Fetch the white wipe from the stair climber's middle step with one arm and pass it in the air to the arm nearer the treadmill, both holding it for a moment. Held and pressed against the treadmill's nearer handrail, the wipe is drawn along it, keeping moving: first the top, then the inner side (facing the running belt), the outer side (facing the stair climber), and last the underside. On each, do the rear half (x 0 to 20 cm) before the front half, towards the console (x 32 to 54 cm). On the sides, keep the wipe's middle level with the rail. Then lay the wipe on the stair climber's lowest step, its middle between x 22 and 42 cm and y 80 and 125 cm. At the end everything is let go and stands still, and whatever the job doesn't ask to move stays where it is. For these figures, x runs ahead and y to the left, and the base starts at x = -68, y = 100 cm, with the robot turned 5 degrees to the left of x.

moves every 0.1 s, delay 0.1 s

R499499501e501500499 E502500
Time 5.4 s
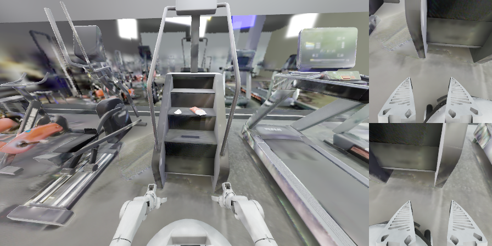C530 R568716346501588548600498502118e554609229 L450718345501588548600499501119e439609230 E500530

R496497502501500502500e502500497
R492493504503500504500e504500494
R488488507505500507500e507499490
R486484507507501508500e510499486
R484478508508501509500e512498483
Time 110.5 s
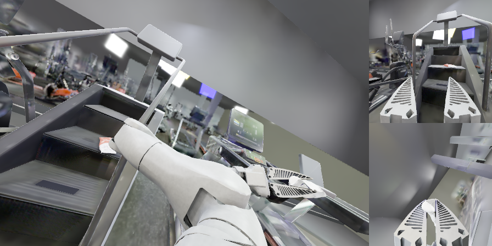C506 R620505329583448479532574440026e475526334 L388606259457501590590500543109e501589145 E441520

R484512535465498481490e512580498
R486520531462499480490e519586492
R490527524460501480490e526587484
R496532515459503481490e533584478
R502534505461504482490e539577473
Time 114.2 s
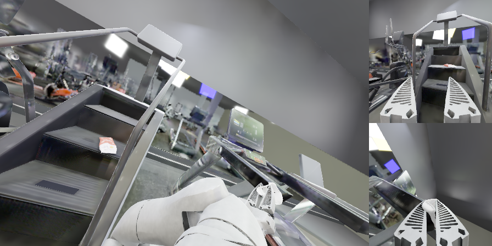C506 R623532358549439562530444422026e505590325 L388606259457501590590500543109e501589145 E441520

R500500513497500499490
R499500515
R498501516497500500490
R498501515497500500490
R497500515497500500490
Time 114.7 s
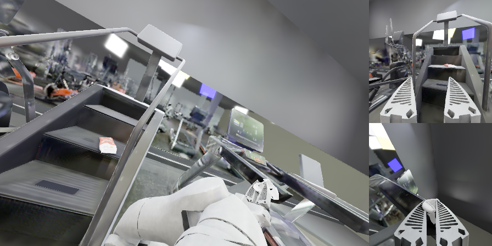C506 R623532364549442565529441425026e506589328 L388606259457501590590500543109e501589145 E441520

R497501516497500499490
R496501516497499499490
R497500515497499500490
R497501515497500500490
R497500515497500500490
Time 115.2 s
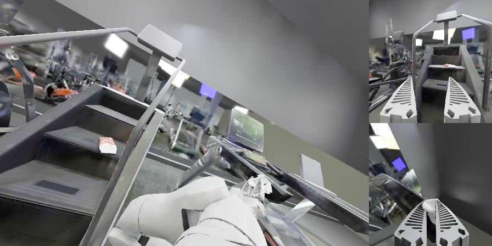C506 R622532372548445568529437428026e505586330 L388606259457501590590500543109e501589145 E441520

R497500515497500499490
R497500515497500499490
R497500515497500499490
R497500515497500500490
R497500515497500500490
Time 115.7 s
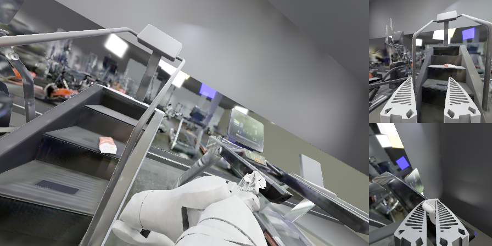C506 R621533379548449571529432432026e504583334 L388606259457501590590500543109e501589145 E441520

R497500514497500499490
R497500514497500499490
R497500515497500499490
R497500515497500500490
R497499514497500500490
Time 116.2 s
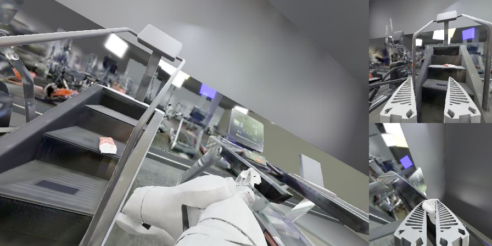C506 R619533387547452574528428436026e503580337 L388606259457501590590500543109e501589145 E441520

R497499514497500499490
R497500515497500499490
R497500515497500499490
R498499514498500500490
R498499514498500500490
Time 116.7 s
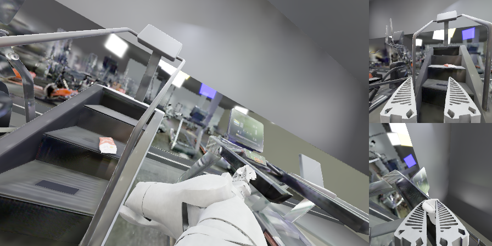C506 R618534394547456577527425440026e502576340 L388606259457501590590500543109e501589145 E441520

R497499514498500500490
R497500514498500499490
R497499514e498496502
R497499515498500500490
R497501516
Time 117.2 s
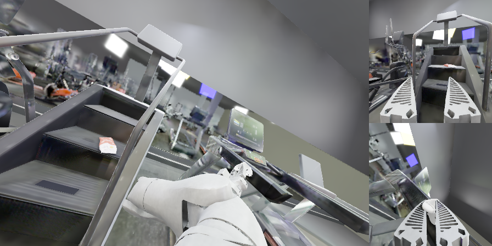C506 R617534401546458578526422443026e501572342 L388606259457501590590500543109e501589145 E441520

R498501514498500500490
R498500513e498499500
R498499513499499500490e497500498
R497501513
R498502511498500500490
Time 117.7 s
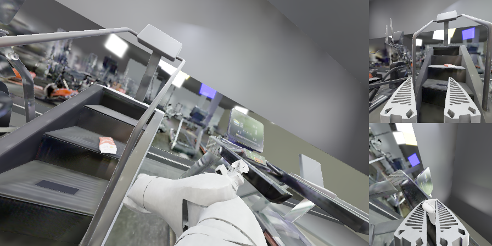C506 R615533408546460579526421445026e500570343 L388606259457501590590500543109e501589145 E441520

R498501510
R498500508e498501498
R499499507499500500490e498503496
R498501508
R499501507
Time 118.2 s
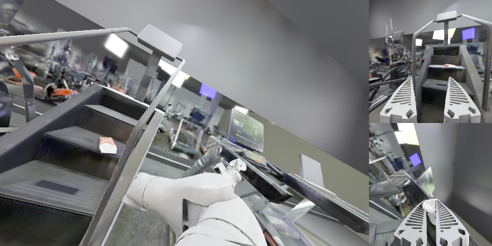C506 R615534412546462580527420447026e498569343 L388606259457501590590500543109e501589145 E441520

R499501506
R499500506
R499500505
R499500505499499500490e500503498
R499500505e500503498
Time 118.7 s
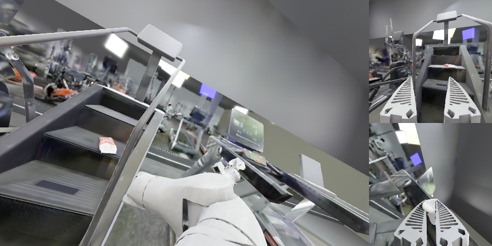C506 R614534414546463580526419447026e498568343 L388606259457501590590500543109e501589145 E441520

R499501504
R499501504
R499501504
R499501503
R499501504
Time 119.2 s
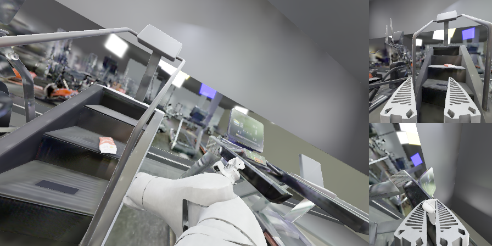C506 R614534416546463581526419448026e498569343 L388606259457501590590500543109e501589145 E441520

R499501504
R499500504
R499500504499500500490
R499500504
R499500503
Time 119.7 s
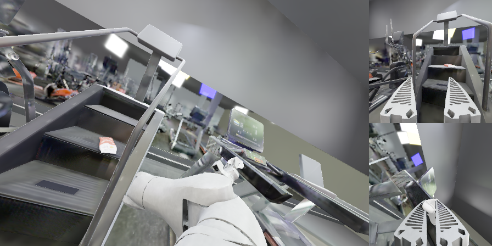C506 R614535418546464581527418449026e498568343 L388606259457501590590500543109e501589145 E441520

R500499503
R500499502
hold
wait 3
R499500507499500499490
R498500513
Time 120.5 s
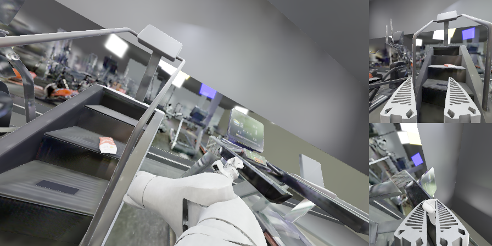C506 R614534419546464581526418449026e498567343 L388606259457501590590500543109e501589145 E441520

R497501515498500500490
R497501514
R498500514499500500490
R499501514498500500490
R499501511
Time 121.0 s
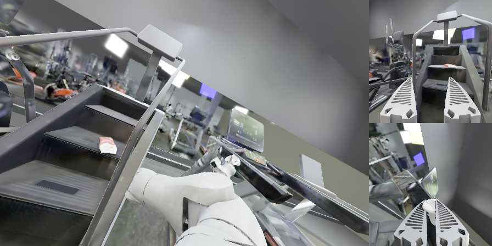C506 R612535426545466583525416452026e497565345 L388606259457501590590500543109e501589145 E441520

R499500511499500500490
R498501514
R498501514499500500490
R498501514498500500490
R499500514
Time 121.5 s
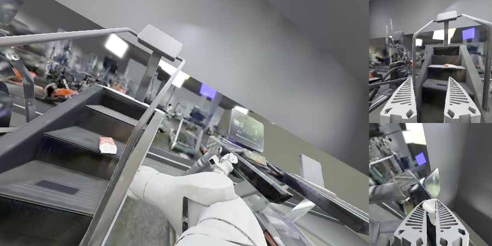C506 R611535433545468584525415454026e497563346 L388606259457501590590500543109e501589145 E441520

R499500514499500500490
R499501512
R499501511498500500490
R498502513
R498501514498500500490
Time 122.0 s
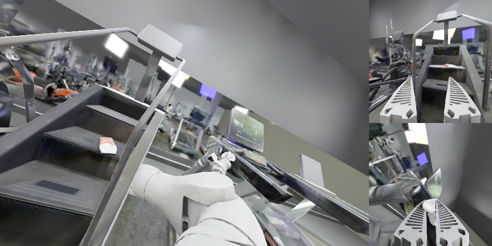C506 R610535439544470584525413456026e496561346 L388606259457501590590500543109e501589145 E441520

R498502515
R499501514498500500490
R498501514
R499500511
R499501512499500500490
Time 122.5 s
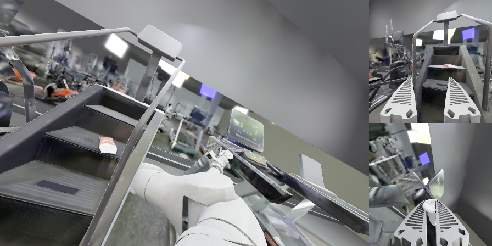C506 R609535447544472585524412459026e496560347 L388606259457501590590500543109e501589145 E441520

R499501513498500500490
R499501514
R499501514498500500490
R498502514
R498501514498501500490
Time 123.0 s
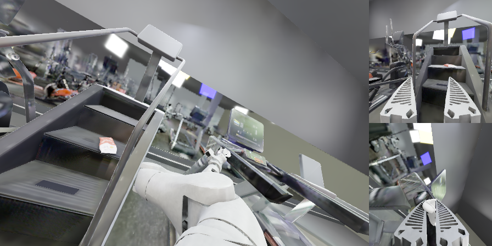C506 R607535454544475586524411462026e496559348 L388606259457501590590500543109e501589145 E441520

R499501512
R499501511498500500490
R499502513
R499501514498500500490
R498502514
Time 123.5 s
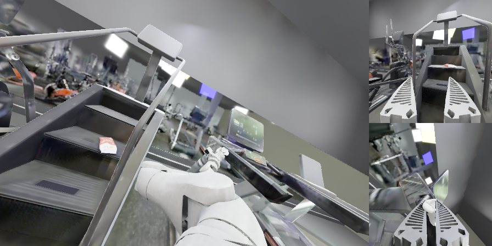C506 R606536460544477587524410464026e497557349 L388606259457501590590500543109e501589145 E441520

R498501514498500500490
R498501515
R500501511498500500490
R500501509
R500501509
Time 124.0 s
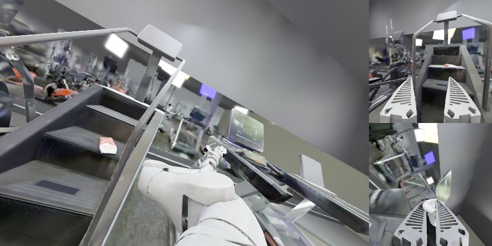C506 R605536467543480588523408467026e498556350 L388606259457501590590500543109e501589145 E441520

R501501502
R502501494
R503500488501500500490
R504500484502501501490
R504501483
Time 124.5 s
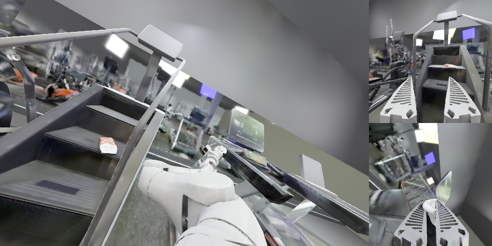C506 R605535466543479588523408467026e498556350 L388606259457501590590500543109e501589145 E441520

R504501483502500501490e498509495
R504501483e499509496
R504503488501501500490
R504502487502501500490
R504501485
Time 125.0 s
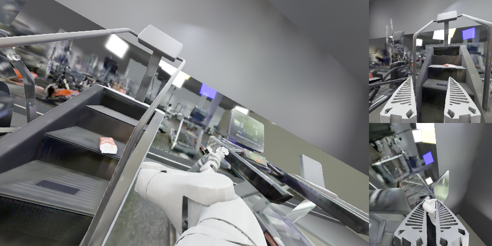C506 R606535460544477587524410464026e497558348 L388606259457501590590500543109e501589145 E441520

R504501484502500500490
R504501485
R504501486
R504501487501501500490
R504501489
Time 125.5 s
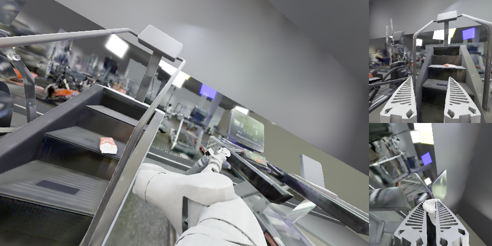C506 R607535453543475587524411462026e496560347 L388606259457501590590500543109e501589145 E441520

R503501490
R503500490501500500490
R503501491
R503501492501501500490
R503501492
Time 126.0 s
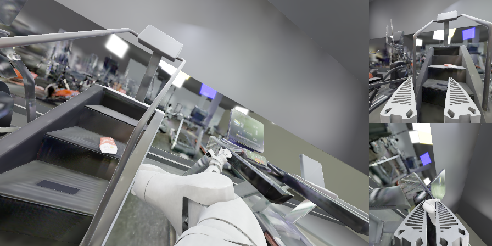C506 R608535450544474586525411461026e496560347 L388606259457501590590500543109e501589145 E441520

R503501492
R503501492501500501490
R503501493
R503501494
R503501494
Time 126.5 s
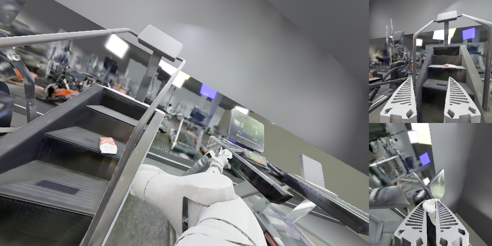C506 R608535448544473586525412460026e496561346 L388606259457501590590500543109e501589145 E441520

R503501494
R503500494501501500490
R503500494
R503500494
R503500494
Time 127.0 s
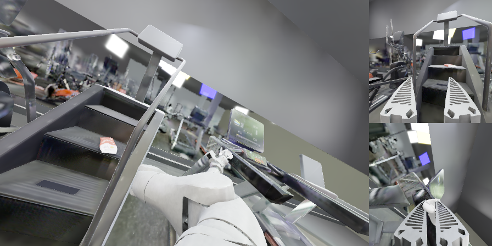C506 R609535446544473586525412459026e496561346 L388606259457501590590500543109e501589145 E441520

R502501494
R502501494
R502501494
R503501495501500500490
R503501495
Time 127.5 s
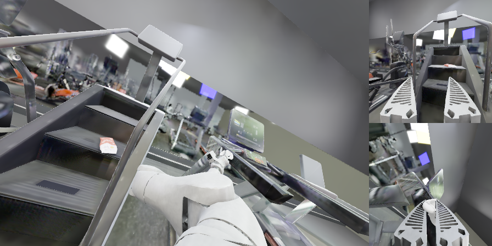C506 R609535445544472585525412458026e496561346 L388606259457501590590500543109e501589145 E441520

R502501496
R502501497
R502501497
R502502497
R502501497
R502501498
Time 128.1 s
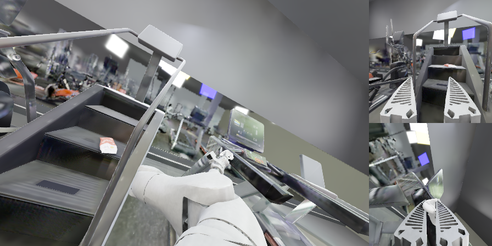C506 R609535444544472585525413458026e496562346 L388606259457501590590500543109e501589145 E441520

hold
hold
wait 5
R496512501500499499490e500504498
R485543502499497498490e502517491
R470579499498493497490e505531483
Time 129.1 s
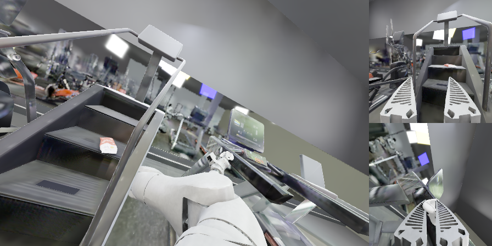C506 R609539443544471585524413458026e497564345 L388606259457501590590500543109e501589145 E441520

R459603489498490498490e508540476
R459602473500490499490e510542472
R466584464501491501490e510536473
R477553472501494502490e507523481
R487520489501497501490e502509491
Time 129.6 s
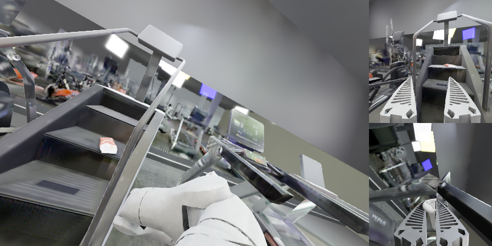C506 R596582430534471589528413461026e501580335 L388606259457501590590500543109e501589145 E441520

R492503500
R494501502
R494502503
R494502503
R496501502
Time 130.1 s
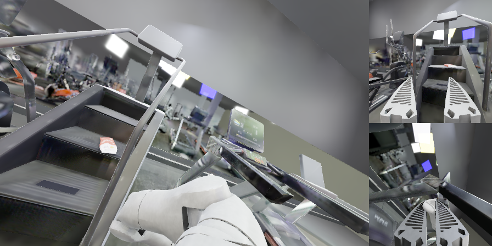C506 R595585428533470589529413460026e501582333 L388606259457501590590500543109e501589145 E441520

R497500501
hold
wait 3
R505503497499501499490e501501500
R520509486495506496490e503504498
R542516468491512491490e505508494
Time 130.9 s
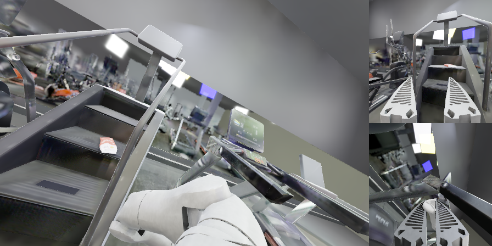C506 R595586428533471590528412461026e502583332 L388606259457501590590500543109e501589145 E441520

R562519449487518485490e508513491
R573516431483522480490e510515488
R577505416480524475490e510517485
R573491406478525470490e512518483
R564475402476524466490e513518482
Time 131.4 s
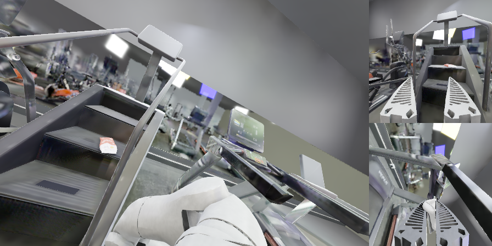C506 R626594396555481581488402486026e506589327 L388606259457501590590500543109e501589145 E441520

R550461405474521464490e514517482
R535452413473517464490e514517481
R520449427473514466490e514515482
R508452444474511469490e511512483
R500459459477507475490e510510486
